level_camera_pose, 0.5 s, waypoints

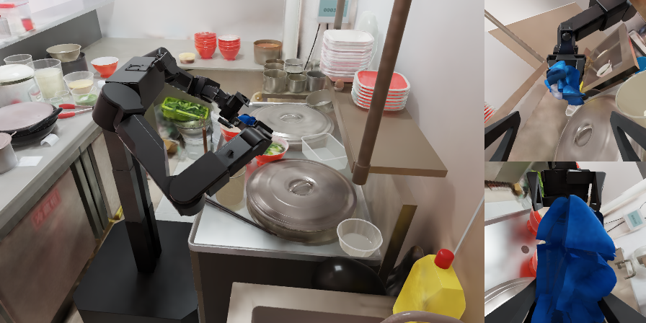R 45 613 1089, -7 29 95, 60 -75 27, 43. L -15 602 1198, 33 -8 -94, -60 75 -28, 98. Camera 903, 0 56 83, 100 0 0
R511653522493529595560425527043 L496651549533492406440575472098

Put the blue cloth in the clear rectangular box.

R511653522493529595560425527002 L506648529534492406440575473100
